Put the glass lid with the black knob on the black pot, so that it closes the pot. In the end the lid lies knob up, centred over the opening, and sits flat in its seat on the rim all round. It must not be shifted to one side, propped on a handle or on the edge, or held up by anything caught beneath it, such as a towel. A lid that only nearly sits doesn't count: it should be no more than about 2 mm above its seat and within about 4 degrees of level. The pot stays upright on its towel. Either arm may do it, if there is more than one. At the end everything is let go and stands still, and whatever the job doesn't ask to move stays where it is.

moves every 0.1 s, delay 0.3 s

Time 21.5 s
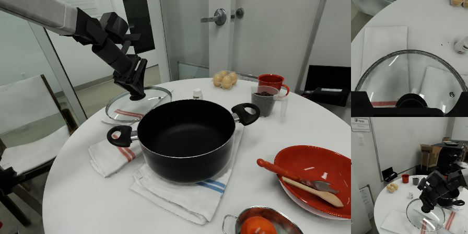C533 R459558397532579553585501448042

R532490459499512499490
R535510447496513501490
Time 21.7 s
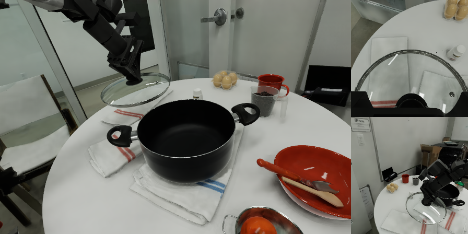C533 R459544398533577555585501447042

R535520444495514502490
R532520446496513502490
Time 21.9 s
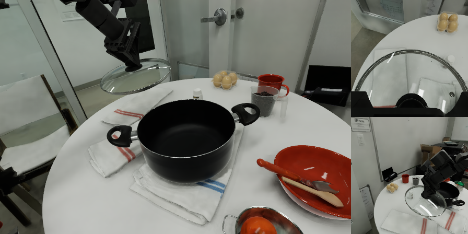C533 R462535397537573558583501445042

R529513450497512501490
R528505453499511500490
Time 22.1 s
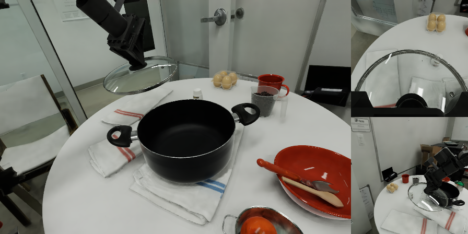C533 R468534390541573555580501439042

R528501455500511500490
R529501454500511499490
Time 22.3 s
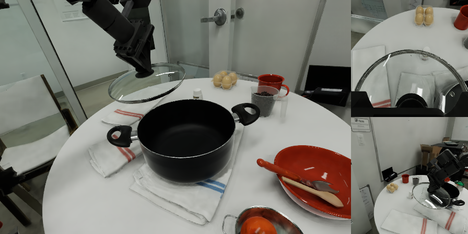C533 R473538383544574551575500434042

R528504452499511500490
R527508451498511501490
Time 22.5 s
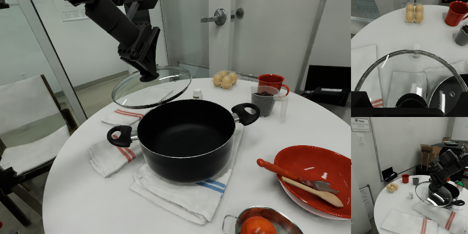C533 R478538377547574549572500431042

R526513450498511501490
R525515452499511501490
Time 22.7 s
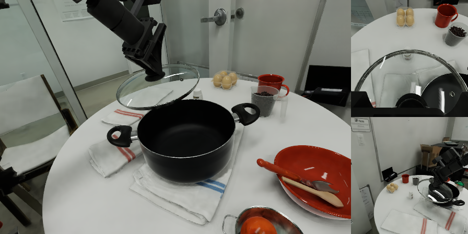C533 R483536372550572548568501427042

R519514458498510501490
R515514463498507502490
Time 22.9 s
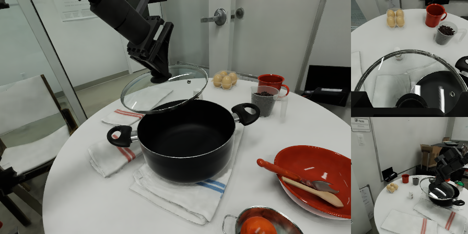C533 R488536366553572545564501424042

R512513469498505501490
R509512473499503501490
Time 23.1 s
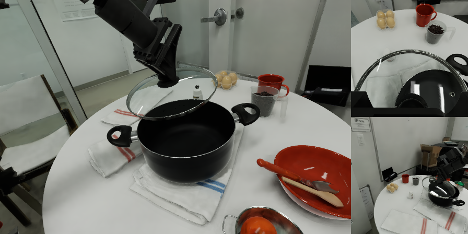C533 R493537360556571543560501420042

R505513477
R503514478498500503490
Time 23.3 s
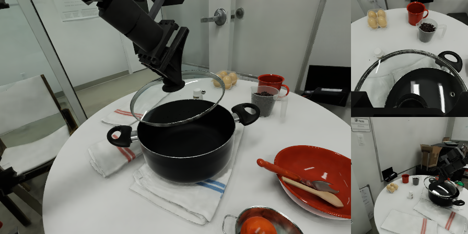C533 R496538356557571541557500418042

R502514479498500503490
R502514481498499502490
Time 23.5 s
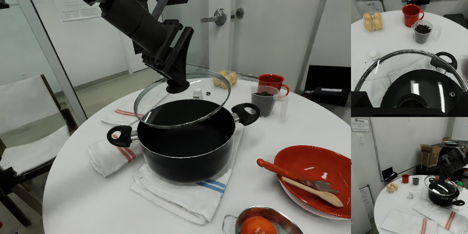C533 R498538353559570540556501417042

R501515482498499502490
R501516482498499503490
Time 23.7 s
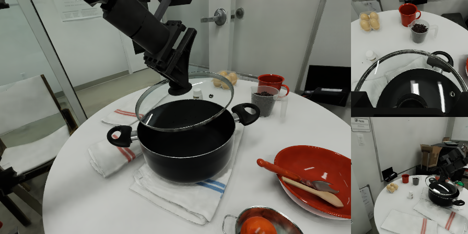C533 R499538352559570539555500416042

R500517481497499503490
R499518483497499503490
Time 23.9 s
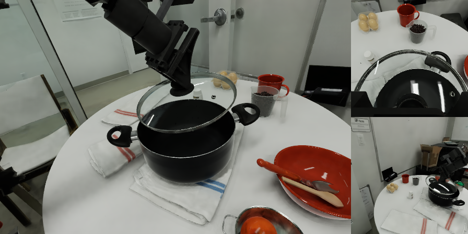C533 R500538350560570539554500416042

R498518484497499503490
R497518485498499504490
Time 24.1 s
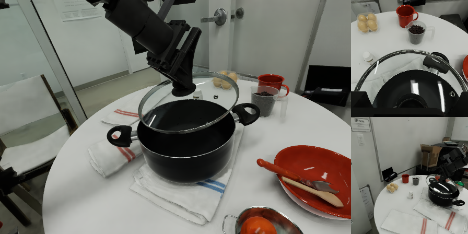C533 R501538350560570539555500416042

R496518487498499504490
R496518487498499504490
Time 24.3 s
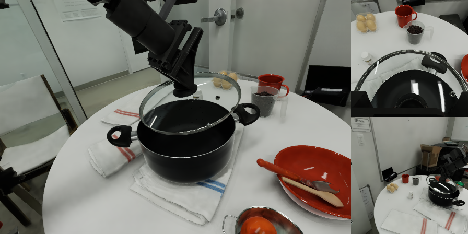C533 R502538349560570539554500416042

R496518488498499504490
R496518488498499503490
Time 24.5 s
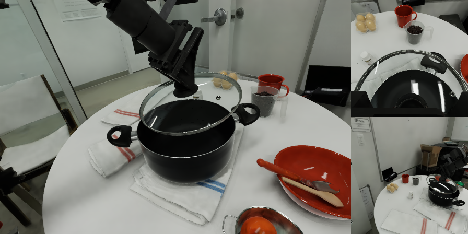C533 R502538348560570539555500416042

R496518488498499503490
R496516489497500503490
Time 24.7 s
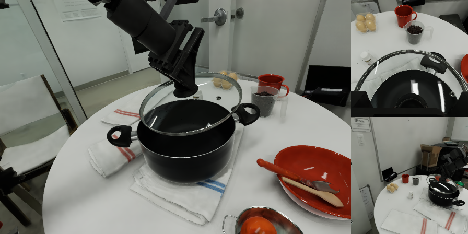C533 R502538348560570539555500416042

R497511492498500503490
R498506497
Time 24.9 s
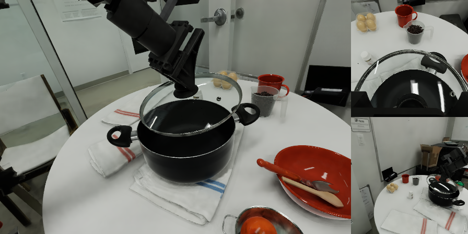C533 R502539348559570540555501417042

R497505500
R497505500
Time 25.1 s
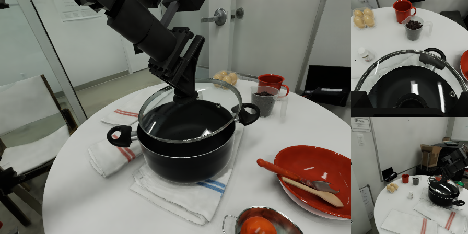C533 R502541345559571539555500416042

R497505500
R498504500
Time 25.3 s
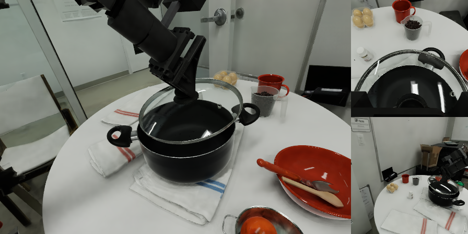C533 R502541345558571539555500416042

R498504500
R499503500
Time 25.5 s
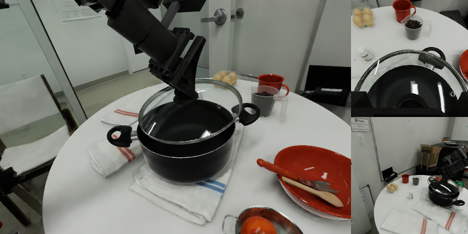C533 R502541345558572539555500417042

R499503500
R499503501
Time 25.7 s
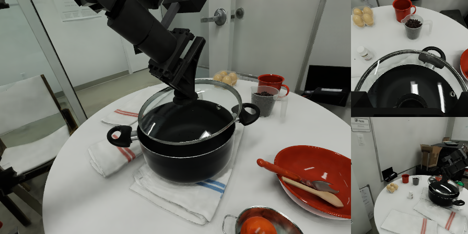C533 R501541345558572539555500417042

R498506500
R498510499499500502490
R497514498498500503490
R498516499498500503490
R498519499498500503490
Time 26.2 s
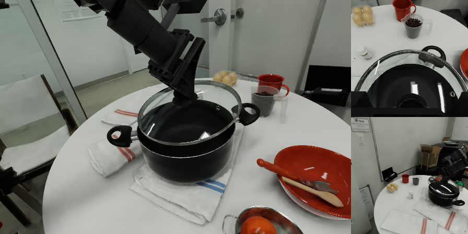C533 R501542345557572538555500417042

R498522499498500503490
R497524499498500503490
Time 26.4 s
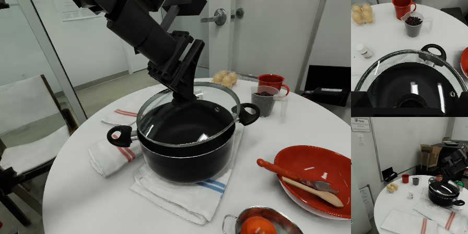C533 R501543344557573538555500417042

R497524498498500503490
R498520499498500503490
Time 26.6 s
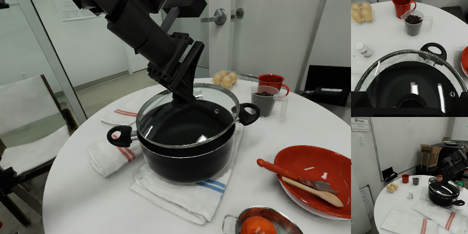C533 R500544344556574538555500417042

R498520499498500503490
R499519499498500503490
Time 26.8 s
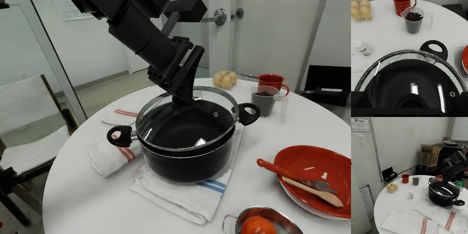C533 R500545344556574537555500417042

R499516500
R499516499
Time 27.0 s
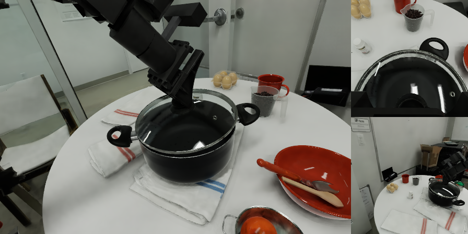C533 R500547344555575537555500417042

R499515499
R498514499498500502490
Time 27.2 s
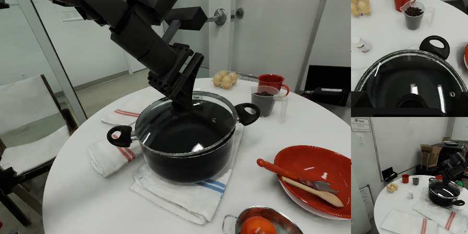C533 R499548343554576536555500417042

R497515498498500503490
R498515499498500503490
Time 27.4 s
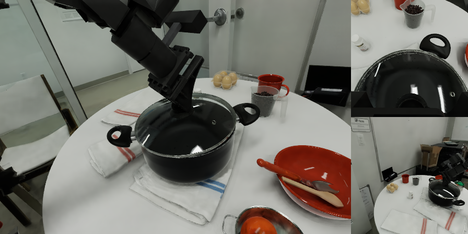C533 R499549343554576536555500417042

R498514499498500502490
R498514499
R498514499498500502490
R498514498498500503490
R499513498
R499509499
R499506500
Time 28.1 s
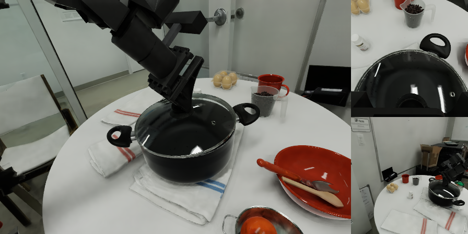C533 R499550343553577536555500417042

R499504499
R499503499
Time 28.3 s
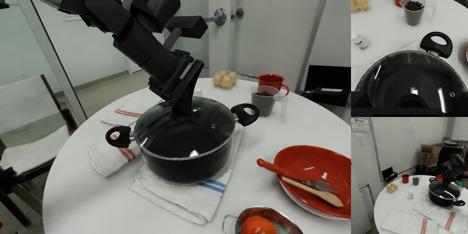C533 R499551343553577535555500417042

R499503499
R499502499
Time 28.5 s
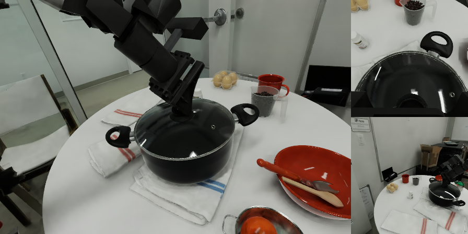C533 R499552343553577535555500417042

hold
hold
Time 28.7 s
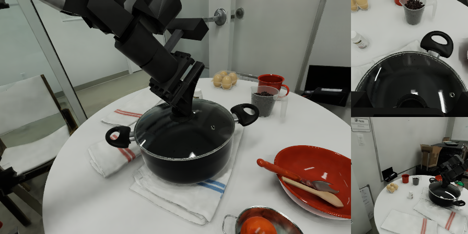C533 R499552343552578535555500417042

R499501500500500500522
R499501500500500500522
R497493498500500500531
R494484496500500500513
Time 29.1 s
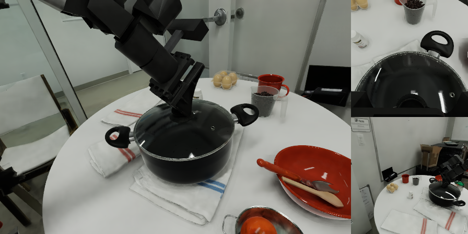C533 R499552343552578535555500417043

R490468493500500499505
R487451491
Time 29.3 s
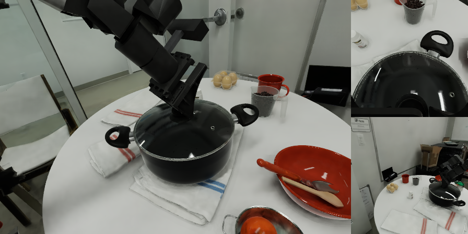C533 R499552343552578535555500417065

R485433490503500496500
R485425490503500495500
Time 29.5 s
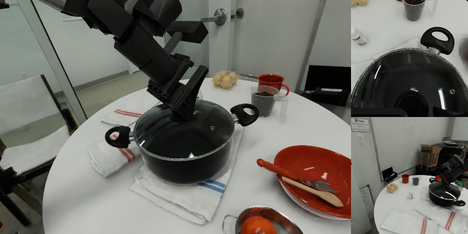C533 R497553342550580533555500417075

R484433490503500496500
R484445490502500497500
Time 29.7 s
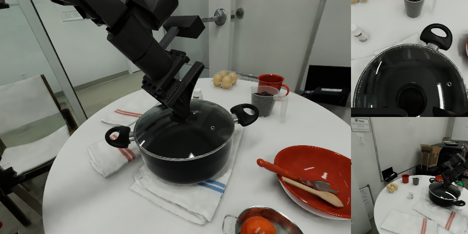C533 R495548340549581533555500417074

R486462491
R488473492
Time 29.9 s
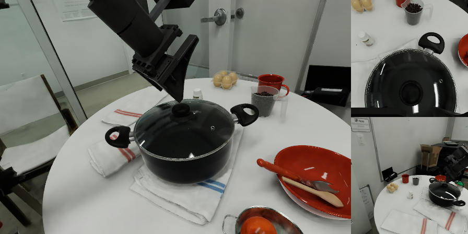C533 R493536339551579534555500417074

R493482495
R495485497
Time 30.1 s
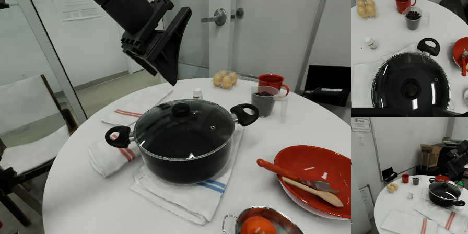C533 R491528338551579534555500417074

R496487498
R497487498
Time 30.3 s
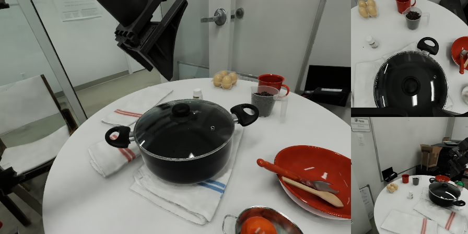C533 R490525337551579534555500417074

R497487498
R497487498
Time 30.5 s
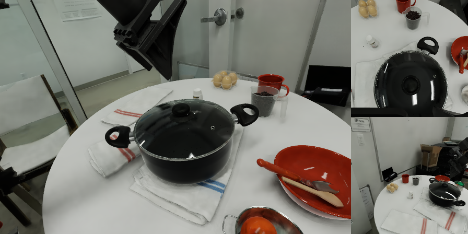C533 R489525337551579534555500417074

R497489498
R497494498
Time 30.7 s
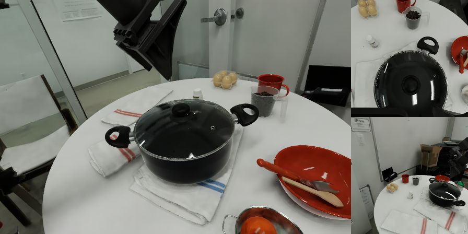C533 R489525337551579534555500417074

R498501498
R498505499
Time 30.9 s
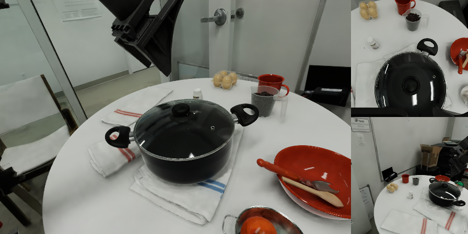C533 R489523337552578535555500417074

R499504500
R500503500
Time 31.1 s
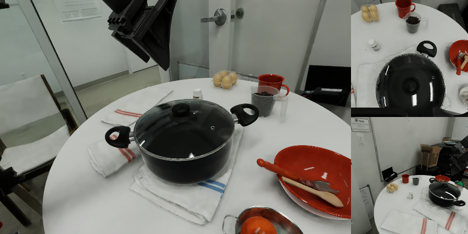C533 R489521337553577535555500417074

R501502501
hold
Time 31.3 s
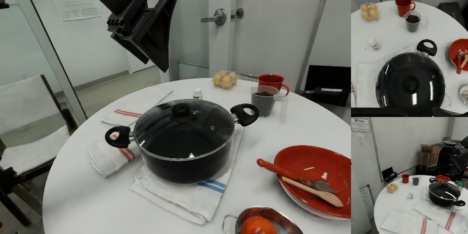C533 R488521336552578535555500417074

hold
hold
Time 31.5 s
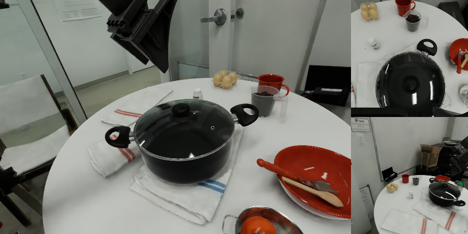C533 R488522336552578535555500417074

hold
hold
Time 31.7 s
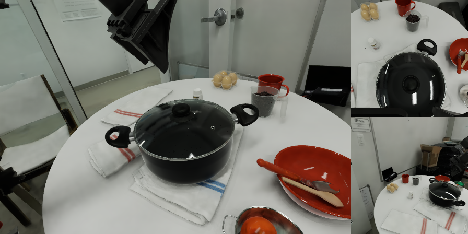C533 R488522336552578535555500417074

hold
hold
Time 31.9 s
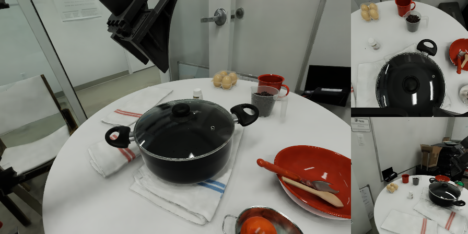C533 R488522336552578535555500417074

hold
hold
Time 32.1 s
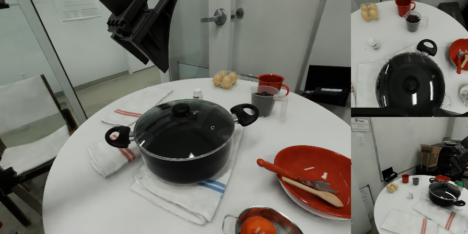C533 R488521336552578535555500417074

hold
hold
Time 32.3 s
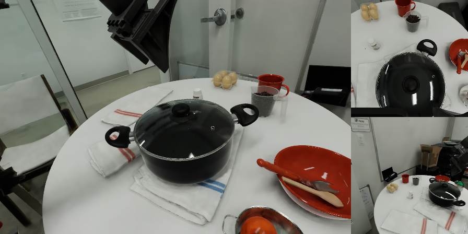C533 R488521336552578535555500417074

hold
hold
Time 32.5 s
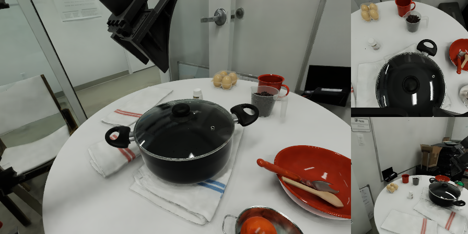C533 R488521336552578535555500417074

done
